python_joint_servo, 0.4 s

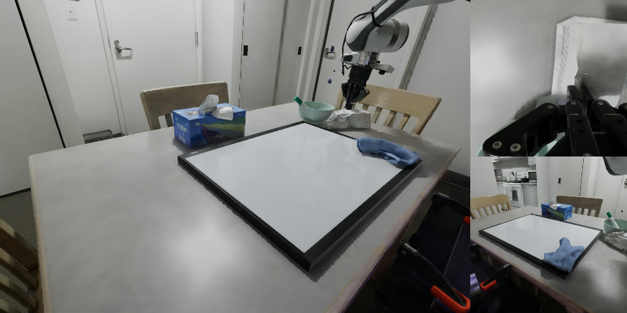R joints -41 53 4 -72 -2 129 -108, 603 -480 81, 7 -4 -100, -93 37 -8, 9. Camera 185 511 315, 67 -58 -46, -64 -77 4
arm.servo_j([-0.722, 0.921, 0.063, -1.264, -0.038, 2.258, -1.886])
arm.gripper.move(0.009)

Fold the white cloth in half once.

arm.servo_j([-0.723, 1.042, 0.073, -1.090, -0.030, 2.213, -1.901])
arm.gripper.move(0.000)
